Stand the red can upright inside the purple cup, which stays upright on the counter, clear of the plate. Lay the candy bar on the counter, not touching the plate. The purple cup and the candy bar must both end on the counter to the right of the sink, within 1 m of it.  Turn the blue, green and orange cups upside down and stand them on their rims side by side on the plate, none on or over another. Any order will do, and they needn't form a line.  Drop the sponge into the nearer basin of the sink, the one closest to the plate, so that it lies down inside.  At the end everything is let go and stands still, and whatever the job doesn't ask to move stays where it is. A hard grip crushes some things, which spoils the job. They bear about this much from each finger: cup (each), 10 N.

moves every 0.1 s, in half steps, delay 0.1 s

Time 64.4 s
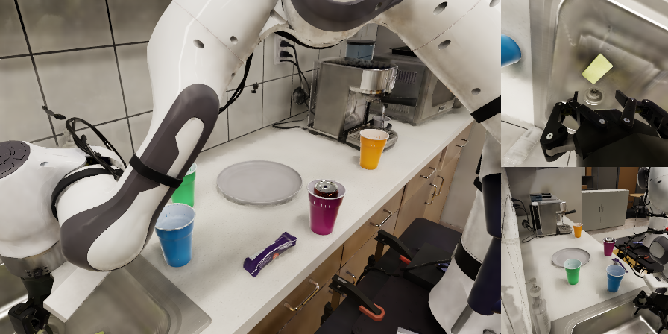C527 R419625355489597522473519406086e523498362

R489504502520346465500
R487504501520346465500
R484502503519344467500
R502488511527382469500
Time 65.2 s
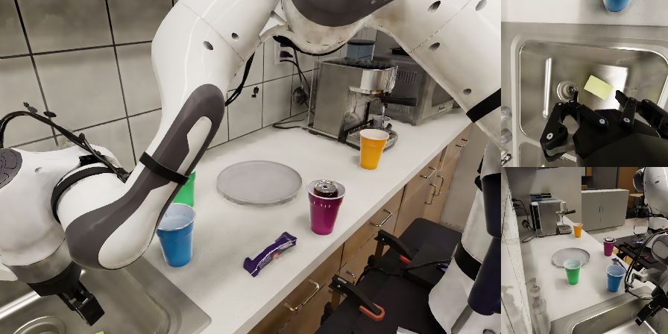C527 R423625357493594532583524449086e524499366

R569450537548468486500
R570452542552470488500
R569456543551470489500
R563458541552470492500
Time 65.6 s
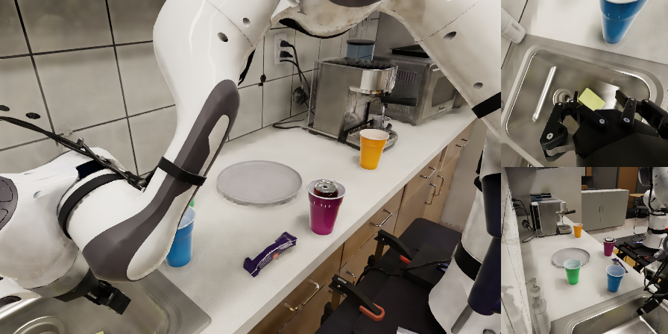C527 R433621361496586551592524468086e526493360

R560460538552472494500
R557460537553474496500
R556460534552474498500
R558458533550472498500
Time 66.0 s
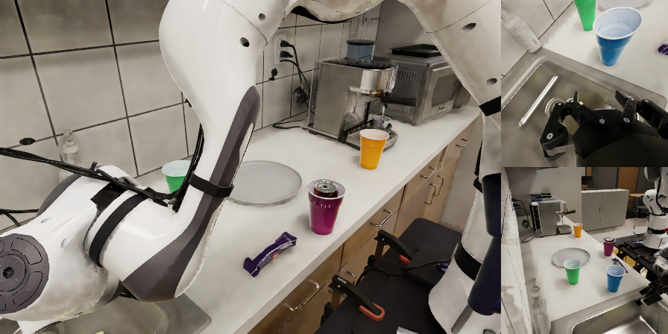C527 R443618366493571570597522487086e527489354

R558458533546470496500
R560458534544470496500
R560460534543470495500
R542466525530476499500
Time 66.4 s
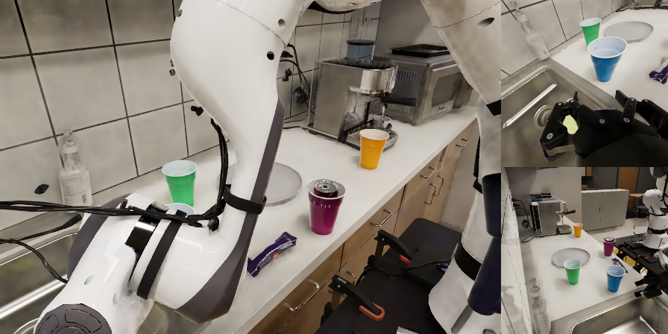C527 R452615371487553584599516505086e529487349

R537472521529478498500
R529474520526478499500
R527478519526478499500
R517482513519482501500
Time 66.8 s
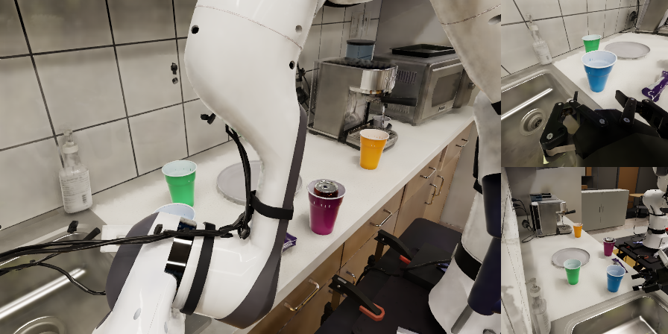C527 R460613375482541589598508516086e530485346

R512486509516484502500
R506486507514486503500
R503490508514486503500
R502494505512486502500
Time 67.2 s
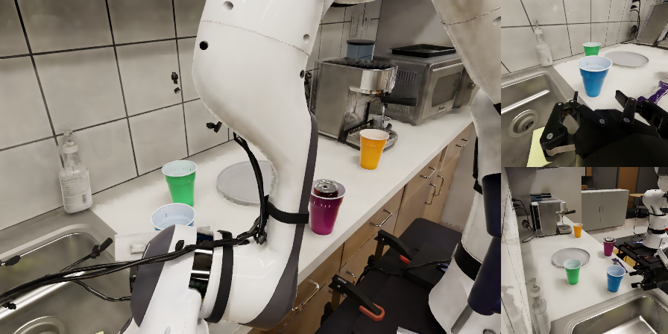C527 R463612378479534592598503521086e530486345

R502496505512486502500
R502500505512486502500
R499502502510488502500
R494502498507490503500
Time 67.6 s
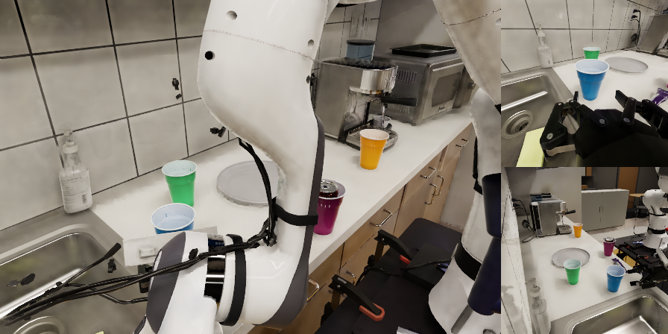C527 R466612380477529593597499525086e530486344

R489502494504492506500
R486502492502492507500
R486502492500492506500
R485502494500492506500
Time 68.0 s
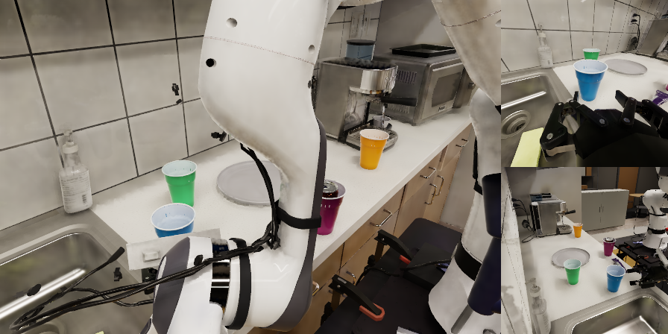C527 R466612380476527593597497526086e529486343

R489504494500494506500
R495504496
R497504497
hold
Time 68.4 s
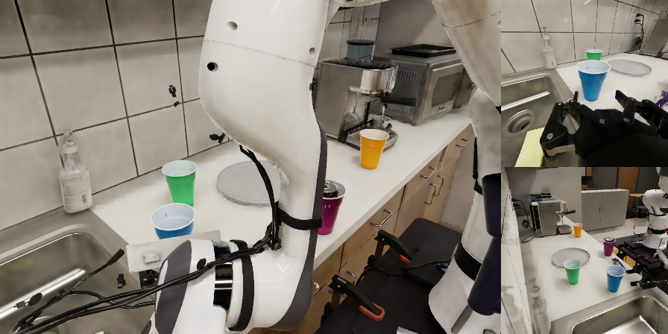C527 R465612380472526593596499529086e529486343

hold
hold
hold
R491520522
R483538545
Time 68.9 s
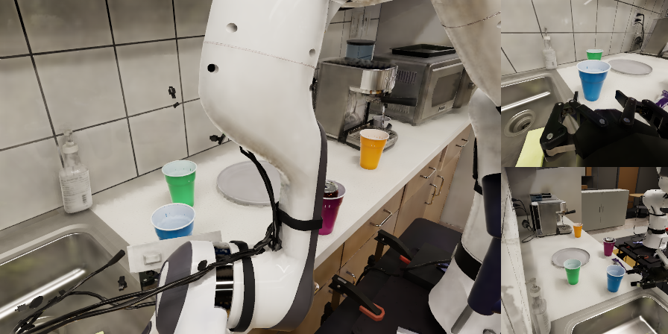C527 R465612380472525593596500529086e529487343

R481544550
R478540558
R476530557
R475520555
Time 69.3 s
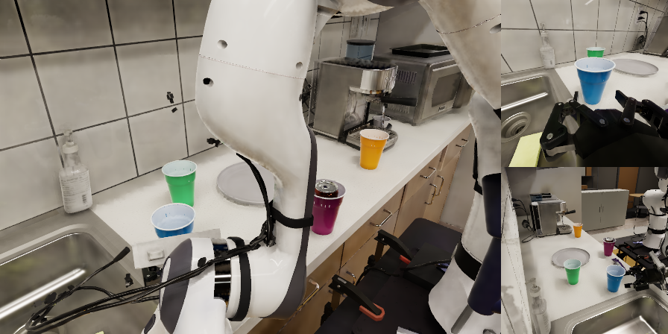C527 R463616387471525592595500530086e527489344

R476514553
R477510545
R479510539
R482510530
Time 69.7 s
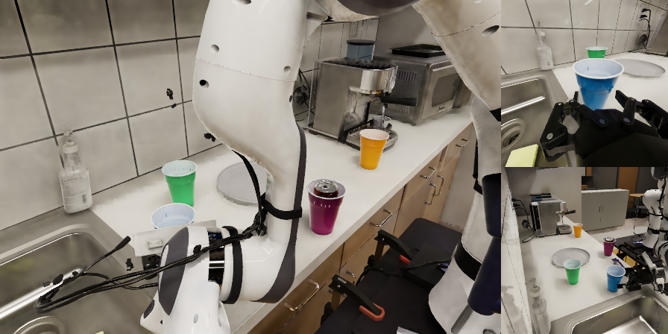C527 R461617395471525592596500530086e526491347

R485510522
R487510517
R489510513
R490510509497502497486
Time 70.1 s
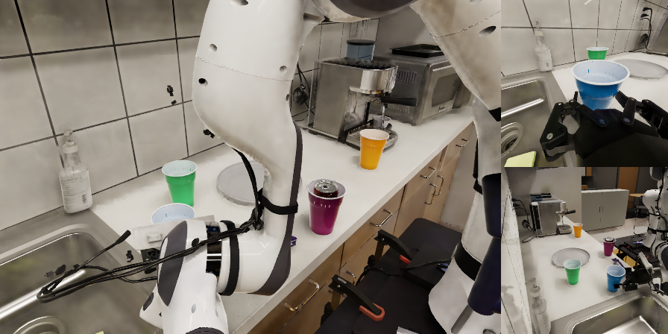C527 R460617398471525592596501530086e526491349

R491510507497502497486
R492508505499502497489
R492508505
R492508505
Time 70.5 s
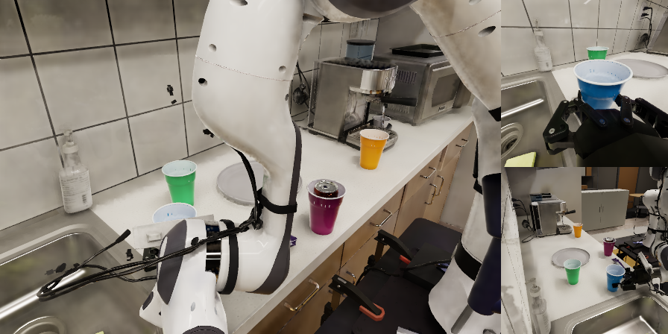C527 R459617398471525592596501529072e526491349

R492508505
R495506502
R496504500
hold
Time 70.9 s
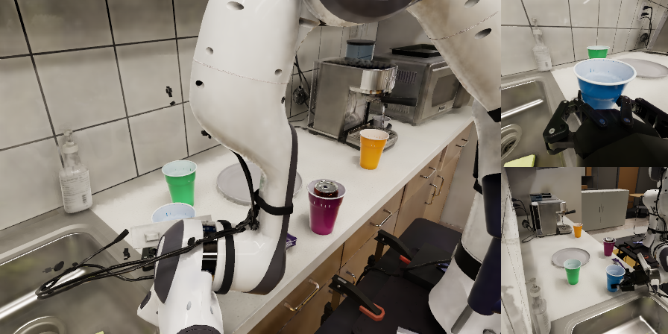C527 R458618399472525593596501529072e525492350

R500500496
R501498496
R503472497
R504448500
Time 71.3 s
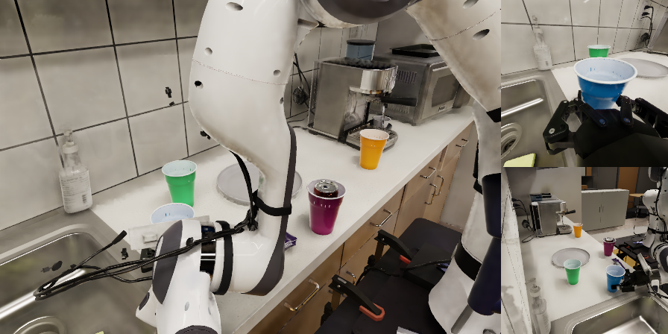C527 R458619399472526592596500529072e525492350

R504412501
R508384501
R517370500
R524370498
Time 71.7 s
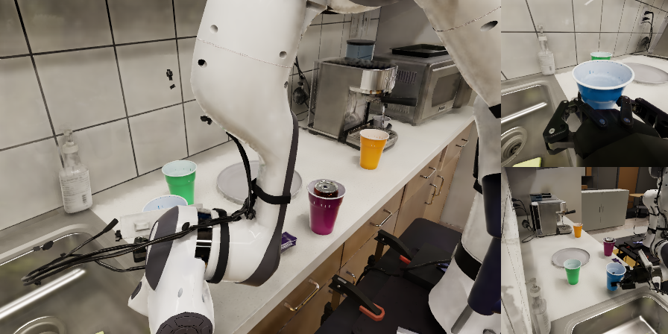C527 R455610399471525593596500529072e528488350

R529406496
R533440498
R533472498
R530488499
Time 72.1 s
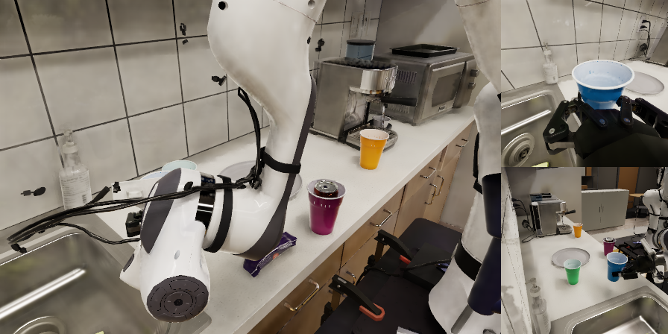C527 R455597399471525592595500530072e535479350

R527494497
R524492498
R518490498
R511488498
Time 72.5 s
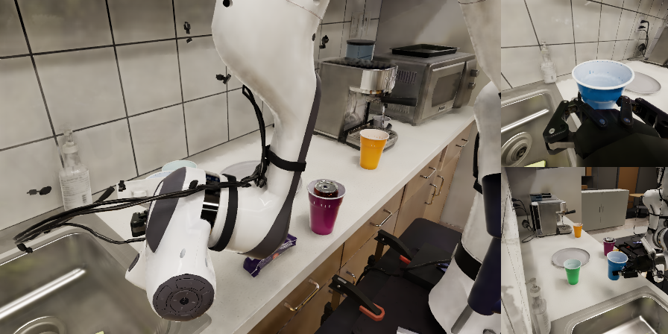C527 R457597399472525593596499529072e536478350

R507490498
R503494499
hold
hold
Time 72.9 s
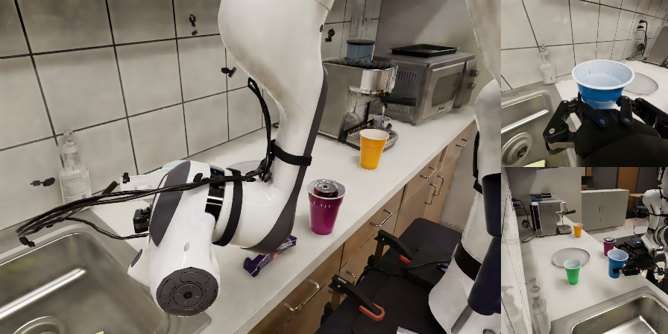C527 R459595399472526593596500529072e538476350

R498504499
R498504499
R498504499
R498504499
R498504499
R498504499
R498504499
R517500523500506500500
R536496546503512499500
R554492567503518499500
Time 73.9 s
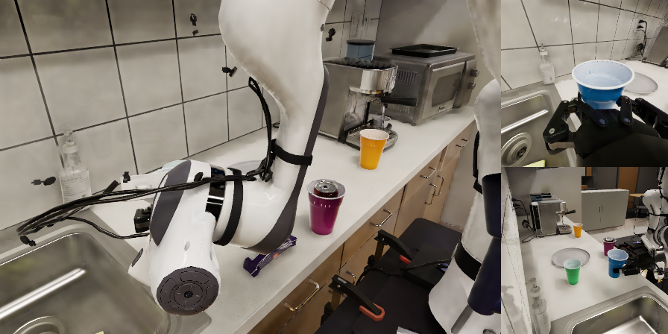C527 R460596400473526593596500528072e538476350

R544490559503514499500
R549484563503518499500
R554478566503522499500
R565472572503526499500
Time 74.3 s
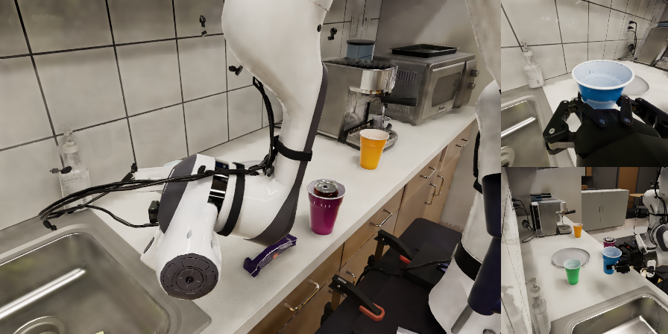C527 R466596408482526595598498519072e539476352

R550472555503518499500
R553470559503524497500
R558470563504530495500
R554472561504530495500
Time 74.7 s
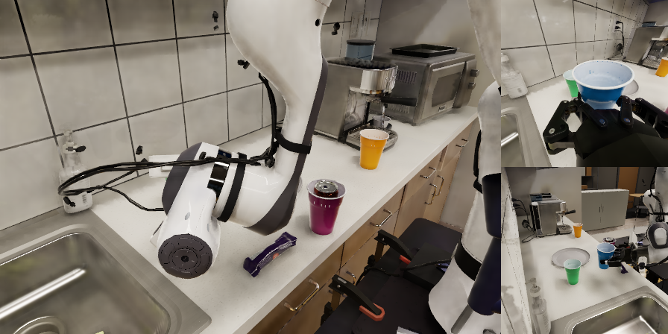C527 R474595417494527596600498507072e540475355

R554472567507536494500
R554472572507542494500
R553474576507548494500
R550480577507552494500
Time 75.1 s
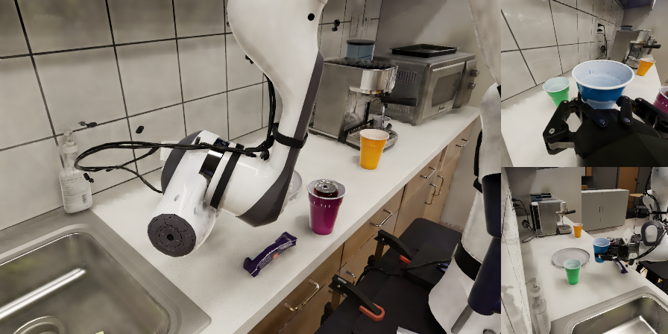C527 R483592425512525596599497488072e540475357

R550486581507552494500
R552490584507552494500
R535494565505538493500
R537494565504534495500
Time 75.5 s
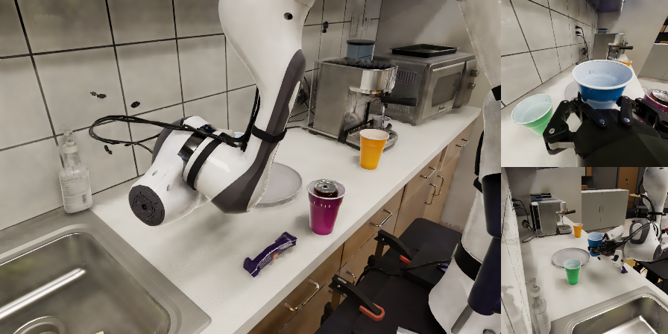C527 R492590436536524590593497463072e538477361

R541490567504534495500
R546488571504534495500
R549486579504532495500
R552486582504530495500
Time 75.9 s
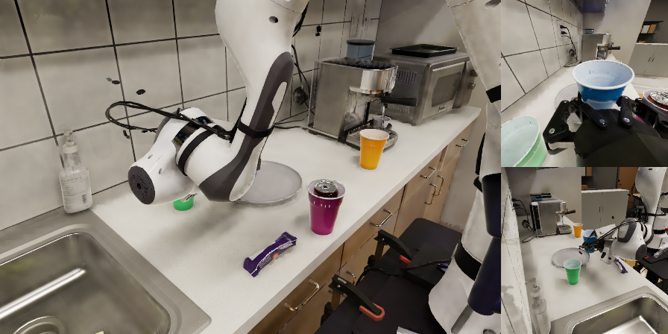C527 R499589445550523583586497449072e537480365

R555486585501528496500
R539488562501520496500
R539488562503518497500
R540488562505518498500
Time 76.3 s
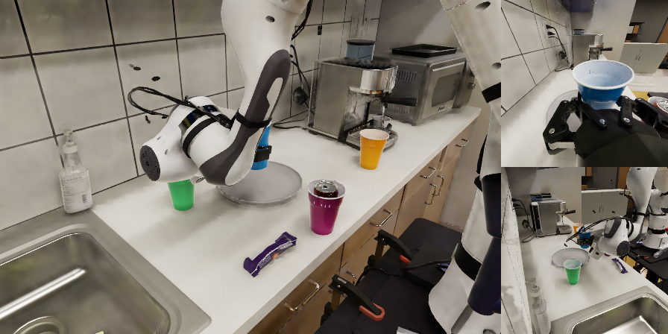C527 R507587456560523577579498439072e538481370

R548488572506520500500
R537490559504516500500
R521496540533520532500
R505500521561524564500
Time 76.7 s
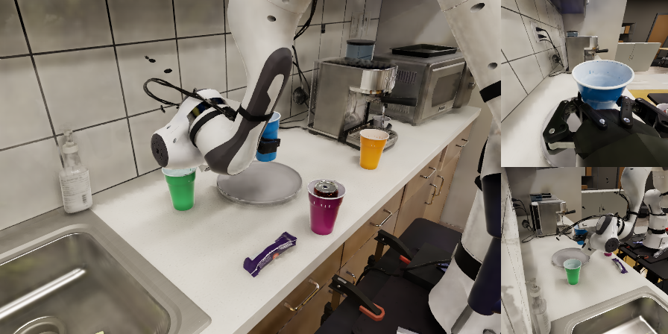C527 R514585464566522572574502432072e539482373

R495502509584530588500
R493502506597532599500
R493502506602534603500
R495502507605534606500
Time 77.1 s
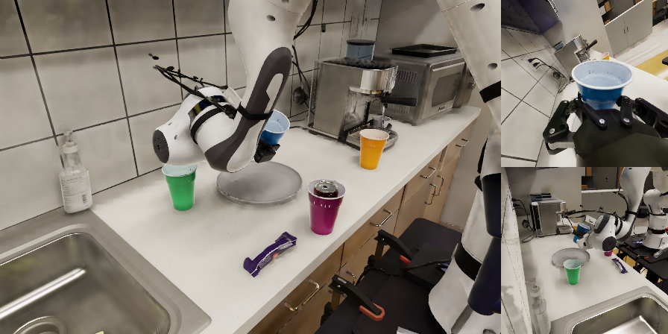C527 R515585465567522571551556434072e538482373

R496502509605534606500
R496500509605534606500
R496500509605534606500
R496500509607532607500
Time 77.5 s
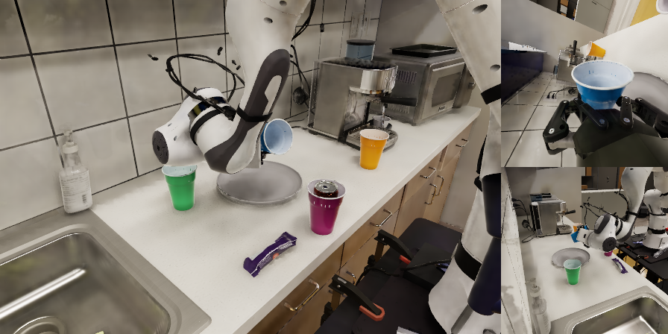C527 R514586465567522571498596472072e537482372

R496500509607532607500
R497500507605532606500
R500500506605534606500
R500500506605534606500
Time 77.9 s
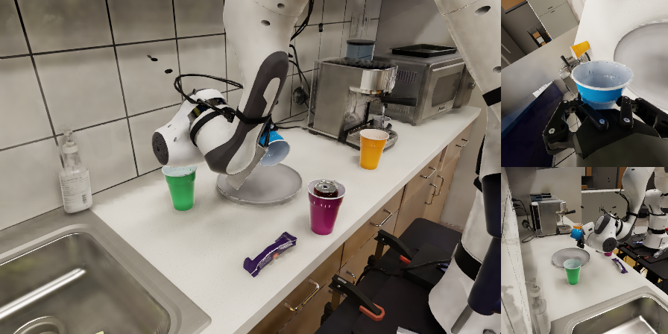C527 R514586465567522571446580526072e536483370

R499500508605534606500
R499500508605532606500
R505512515575522573500
R513526522545514540500
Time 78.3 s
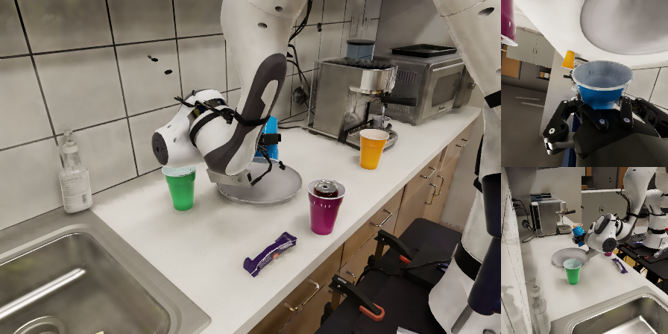C527 R514586465567522571426519564072e535483368

R520540527521506517500
R521548529511504506500
R519554529507502503500
R516558530
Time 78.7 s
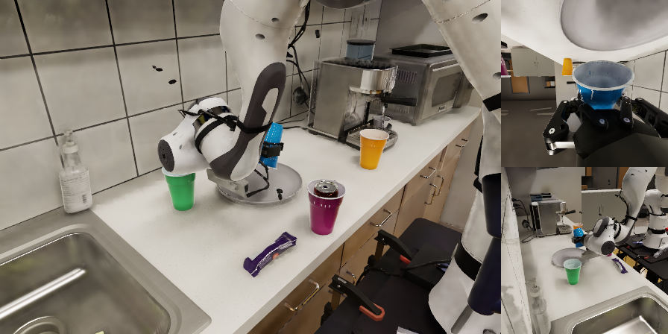C527 R517591467567522571427502568072e533486369

R512564530
R509566531
R509566531
R507564533
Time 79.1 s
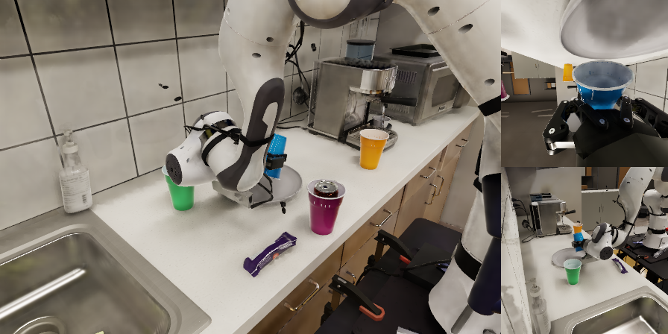C527 R519600468567522571428501569072e530491371

R504550529
R499538525
R497528520
R495522518e483532500
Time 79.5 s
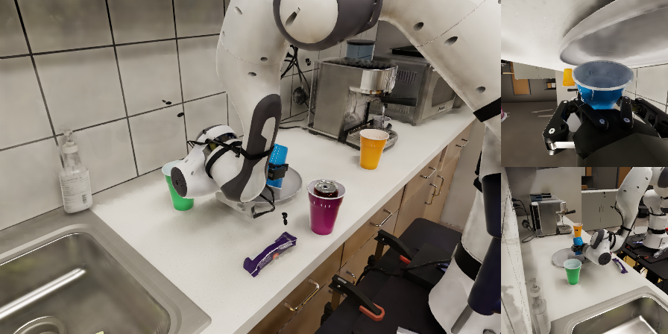C527 R520608470567522571428500569072e527497373

R490518509500500500500e487522495
R486514503497500503500
R481512495497500503500
R479510492494498504500
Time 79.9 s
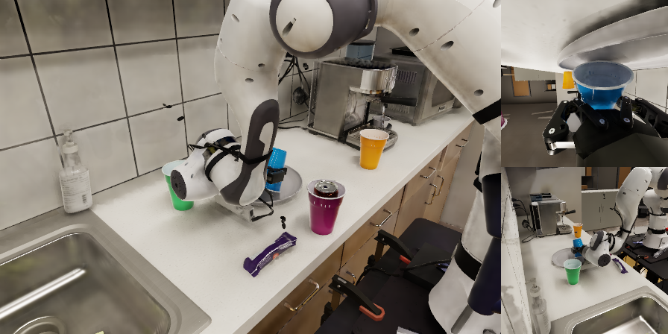C527 R519611470567524570428500569072e526499372

R484508496
R489510496
R491510495496500500500
R491510495
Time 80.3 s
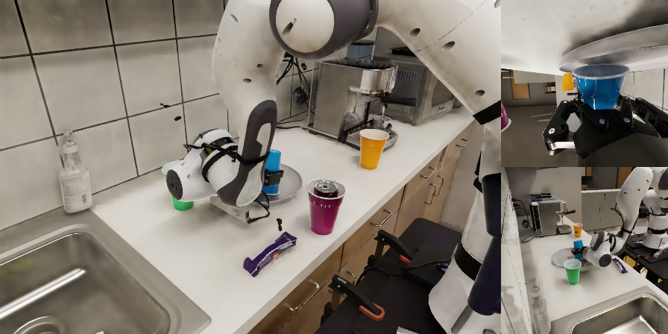C527 R517612468566526571427499568072e526499372

R489512494496500500500
R489512494496500500500
R489512494e491512490
R493508497e491512490
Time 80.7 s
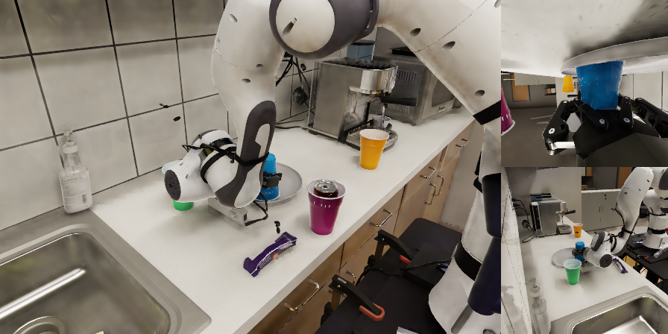C527 R516614467565529570427499569072e526499371

R495504502
R497502507
R500502511
R500500511
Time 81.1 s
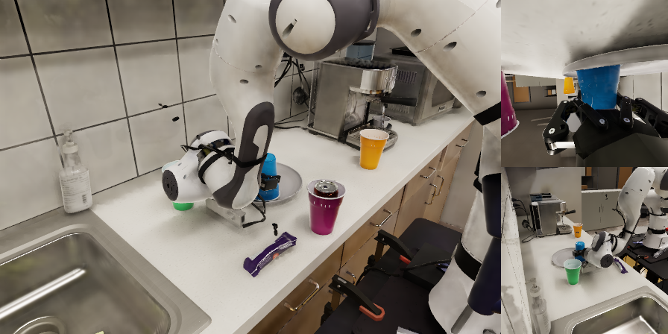C527 R515614465565530570427498569072e525499370

R499500508
R498500506
R497500503
hold
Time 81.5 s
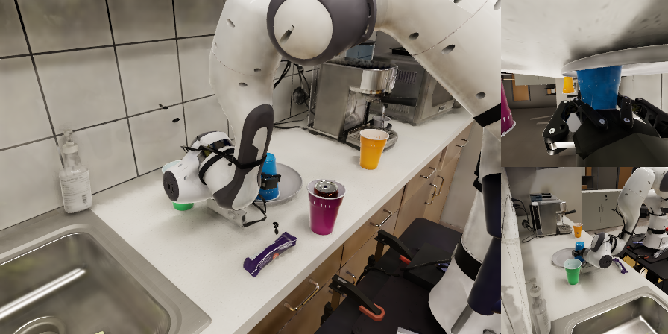C527 R515615467566529570427500569072e525500370

hold
hold
hold
hold
R503498499500500500514
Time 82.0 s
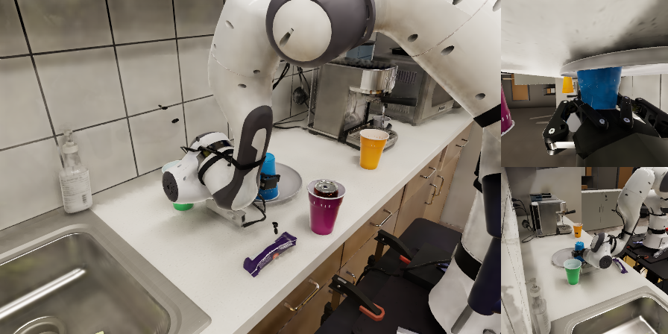C527 R515615467566529570427500568072e524500370

R503498499500500500514
R503498499500500500511
hold
hold
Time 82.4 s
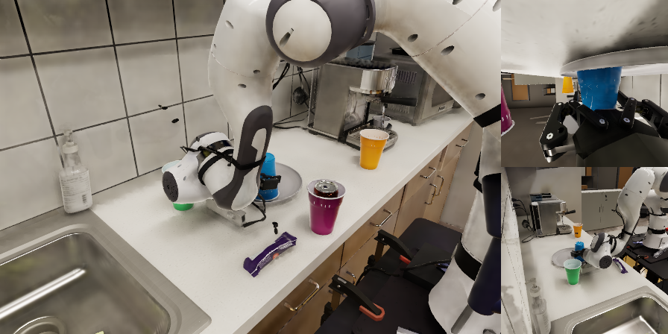C527 R515615467566529570427500568086e524500370

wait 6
R487486482
R472474466
R454446446
R440424432
R443418429497490492500
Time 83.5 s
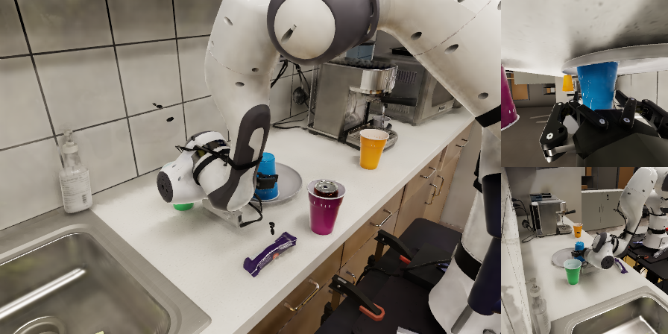C527 R511611463565528570427500568086e524499368

R452422435494478483500
R464434442490470475500
R471444446491464469500
R468452449491460469500
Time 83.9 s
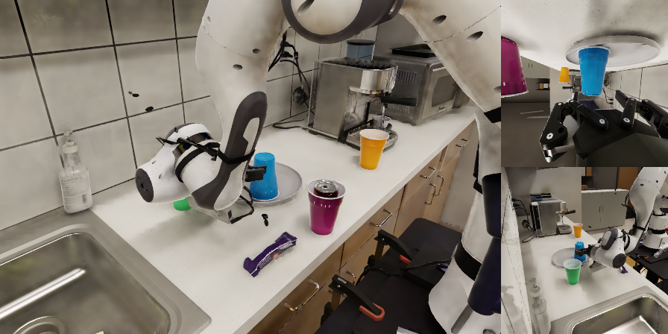C527 R502601454560525576421508560086e526492361

R463456450488460470500
R456460451488458470500
R454462453488458470500
R468470466470460437500
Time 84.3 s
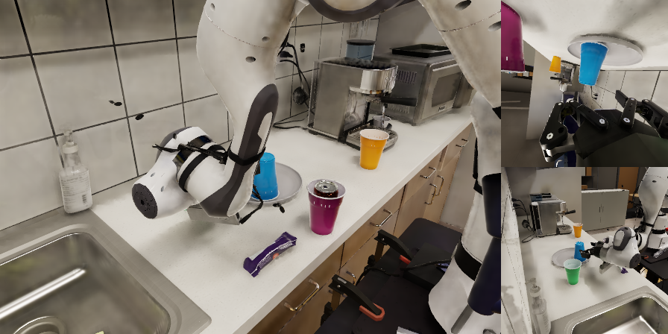C527 R496596447548520585413524543086e529488355

R482480480455462406500
R494486493445466385500
R497490501458474409500
R497492501455474404500
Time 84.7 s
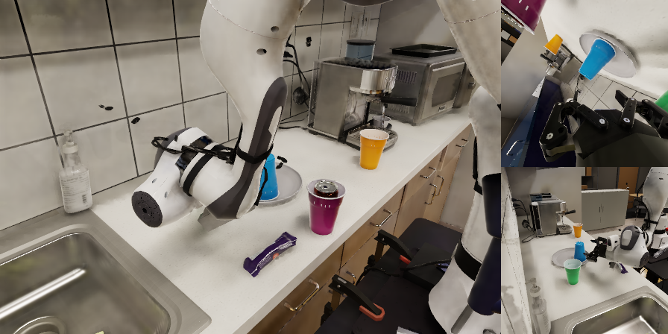C527 R493594444541519589428567519086e531485354

R497492501449472391500
R497492501444470378500
R497490501458476407500
R495488502456476402500
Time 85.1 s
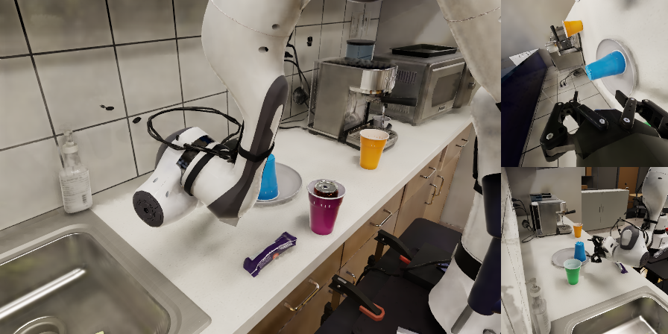C527 R494595444541520589473596491086e531484355

R495488502449472391500
R496490500444470378500
R495490502456476406500
R495488502456476402500
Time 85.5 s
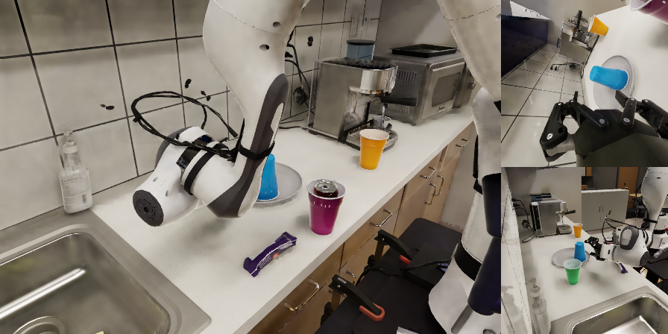C527 R494595443541520589528590467086e531484356

R476486489470470422500
R458484475479464436500
R443486463488458453500
R439488458494458459500
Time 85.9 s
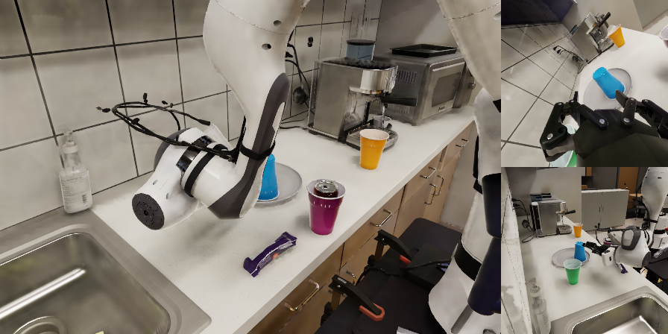C527 R491594442536519591565565461086e532484356

R437494457497456463500
R437500459499456463500
R434512464498456465500
R433522468496458464500
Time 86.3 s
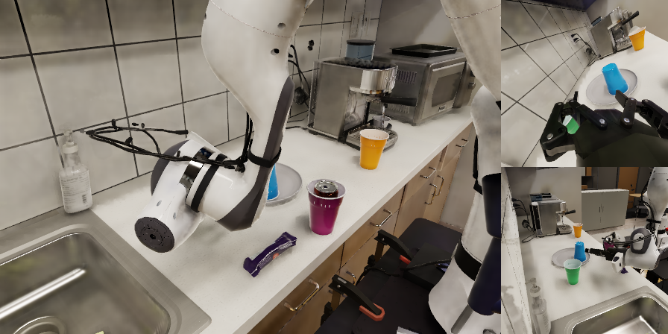C527 R482594436520515597584548475086e531484353

R431536474494458466500
R428546477494456466500
R427554483494456466500
R430558486494456466500
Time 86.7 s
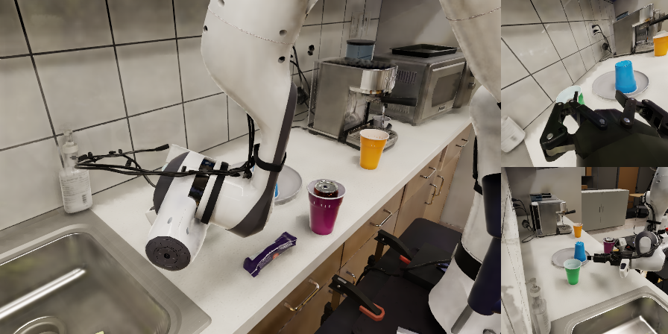C527 R473598432502515599595531493086e531484351

R448546491497468475500
R454544497496472477500
R454540502495474479500
R453540506494472481500
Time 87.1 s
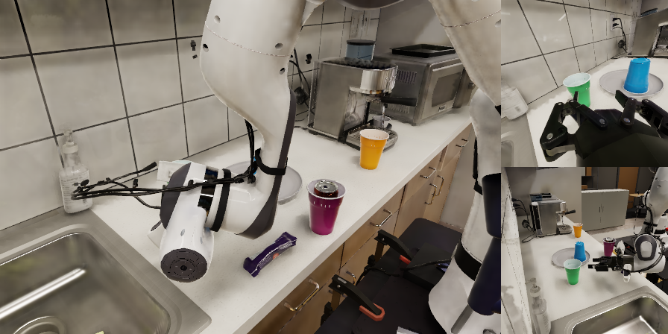C527 R466604430489517598598516509086e529487352

R461530507494480487500
R467530509496482488500
R469528509495484490500
R469530509495484490500
